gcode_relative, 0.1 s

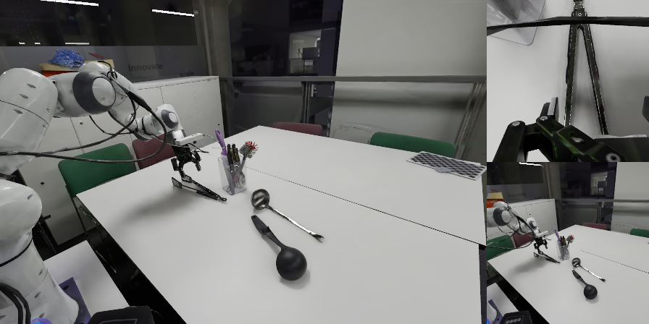R 624 270 95, 0 -41 -91, -100 -8 3, 88. Camera 105 -588 587, 65 64 -42, 68 -73 -6

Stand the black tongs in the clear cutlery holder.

G91 G1 X0.6 Y2.1 Z-2.3 A-0.2 B-0.1 C0.1 S87.8
